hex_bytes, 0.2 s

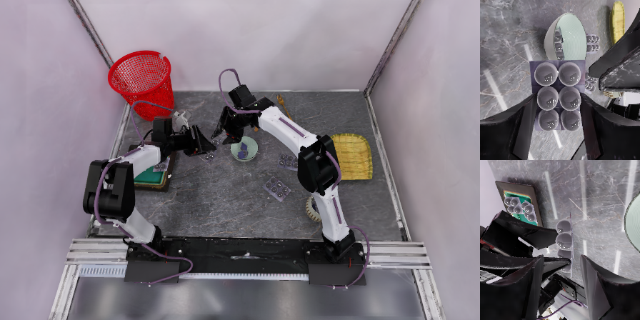R -103 801 551, -60 76 23, 76 64 -14, 46. L -146 840 530, 77 48 43, 60 -76 -23, 50. Camera 956, -3 87 49, 100 4 0

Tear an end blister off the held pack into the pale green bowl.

7D37EE8958008008007817F47FA7FF7FE7F27F87FD
